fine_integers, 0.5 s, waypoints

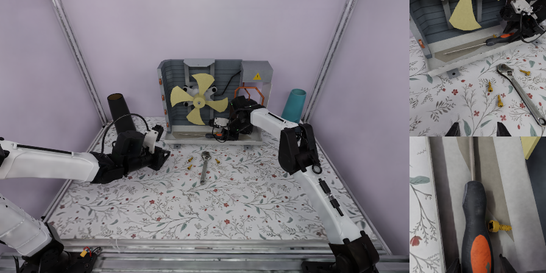R 567 -91 48, 36 50 -79, 93 -15 32, 38. L 345 143 145, 78 -42 -47, -46 -89 1, 35. Camera -176 -38 661, 77 4 -64, 4 -100 -1
56662,-9124,4833,-20855,-19600,-9548,3758,34512,14310,14485,24199,-5890,14574,3539

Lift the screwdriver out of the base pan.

57082,-8947,4696,-20788,-19563,-9790,3642,34522,14332,14502,24248,-5923,14636,3550
